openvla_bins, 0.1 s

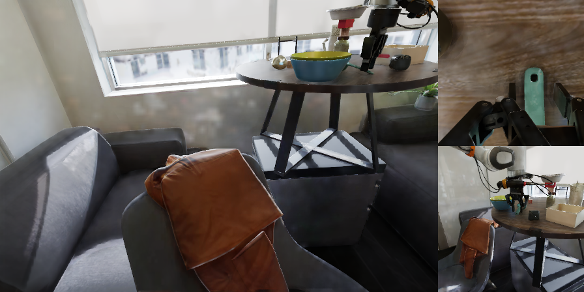R 494 -264 708, 2 85 52, -75 36 -56, 47. Camera 160, -7 -88 -47

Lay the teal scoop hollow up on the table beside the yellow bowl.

127 118 123 128 128 128 133
